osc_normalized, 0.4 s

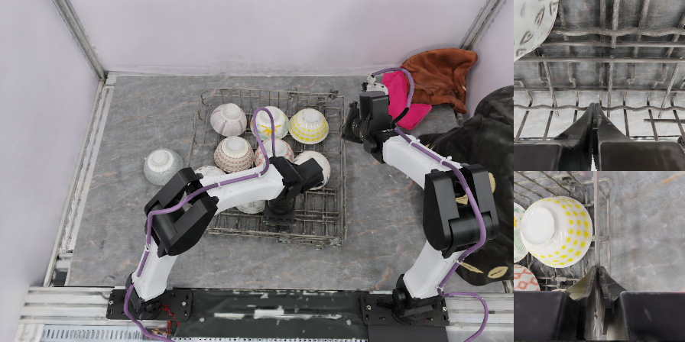R 466 -195 107, 76 11 -64, -7 -96 -26, 5. L 192 -4 37, 4 2 -100, -9 -100 -2, 0. Camera -143 26 978, 48 2 -88, 2 -100 -2

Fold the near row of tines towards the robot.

[0.000, 0.000, 0.000, 0.000, 0.000, 0.000, 1.00, -0.008, 0.011, -0.091, 0.051, 0.028, -0.003, 1.00]
